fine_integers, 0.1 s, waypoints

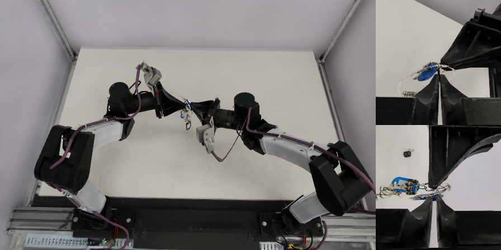R 323 18 212, 26 95 -19, 33 10 94, 2. L 335 55 212, 27 -96 -2, -89 -26 36, 2. Camera -171 21 956, 50 1 -87, 2 -100 0
32284,1819,21239,-6774,-23132,-19895,183,33468,5519,21208,15350,-7655,11274,170

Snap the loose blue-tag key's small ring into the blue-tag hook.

32115,1296,20943,-6537,-23022,-19568,0,33366,5399,21272,15239,-7707,11264,0
